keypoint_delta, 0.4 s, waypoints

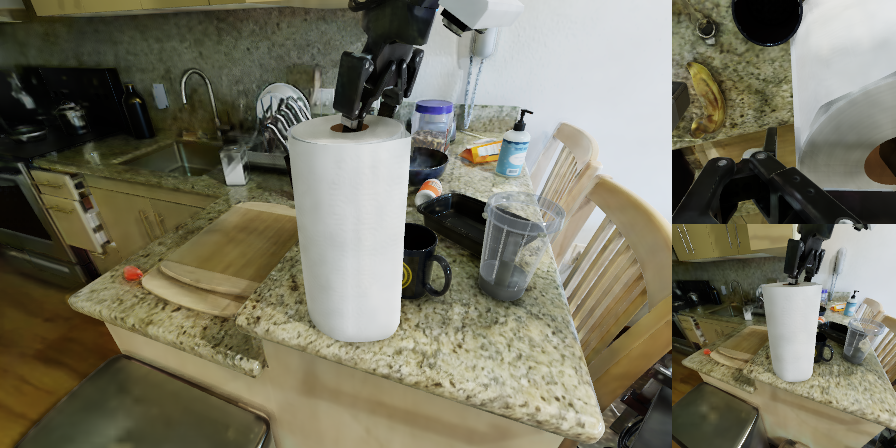R 37 121 418, -21 97 15, -60 0 -80, 76. Camera 384, -1 52 85, 100 3 0

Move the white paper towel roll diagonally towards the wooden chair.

R501499499496500496502501503
